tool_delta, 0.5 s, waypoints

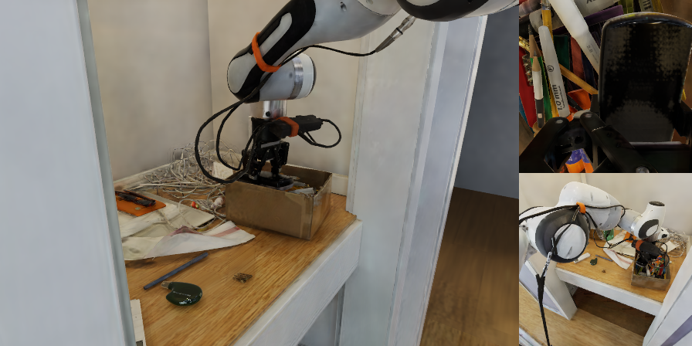R 15 315 827, -2 100 1, -72 -1 -69, 64. Camera 413, 0 33 94, 100 0 0

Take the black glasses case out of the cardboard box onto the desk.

R546562449499500459460
